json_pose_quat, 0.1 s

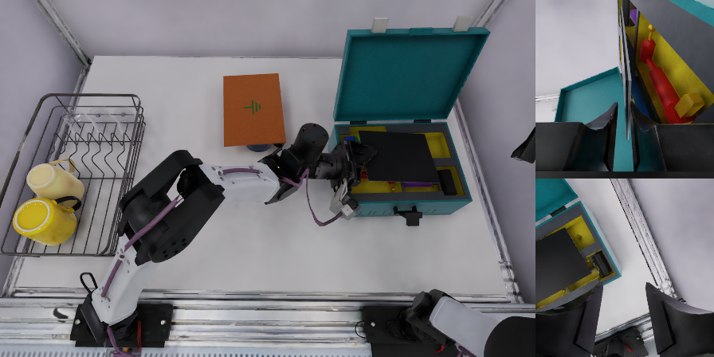R 265 -467 257, 58 -27 -77, -43 -90 -1, 54. L 343 -228 124, 5 -98 -21, -3 20 -98, 13. Camera -1 0 728, 43 0 -90, 1 -100 0
{"right": {"position": [0.265, -0.467, 0.257], "rotation": [0.071, 0.918, -0.206, 0.331], "gripper": 0.054}, "left": {"position": [0.343, -0.228, 0.124], "rotation": [0.011, -0.026, 0.776, -0.630], "gripper": 0.013}}

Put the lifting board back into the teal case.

{"right": {"position": [0.265, -0.467, 0.258], "rotation": [0.071, 0.918, -0.206, 0.330], "gripper": 0.055}, "left": {"position": [0.342, -0.227, 0.125], "rotation": [0.006, -0.026, 0.814, -0.580], "gripper": 0.015}}
